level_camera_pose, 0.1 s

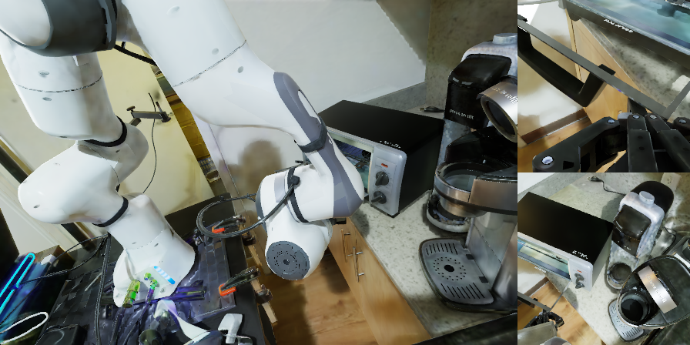R 46 510 517, 28 53 80, 94 2 -34, 0. Camera 588, -16 54 83, 96 28 0
R512627379528553580594502466000

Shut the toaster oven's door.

R520612383541552575588500452000
